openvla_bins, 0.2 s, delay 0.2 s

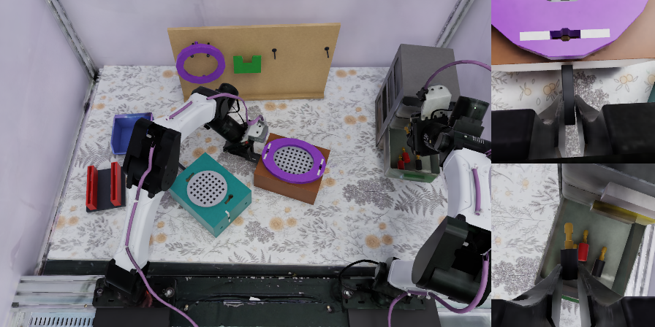R 424 -59 932, -7 -30 95, 98 -18 2, 15. L 15 -25 1081, 71 55 44, -35 82 -46, 10. Camera 972, -2 -50 -87

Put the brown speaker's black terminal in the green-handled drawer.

132 134 140 130 130 134 0 128 128 128 128 128 128 0
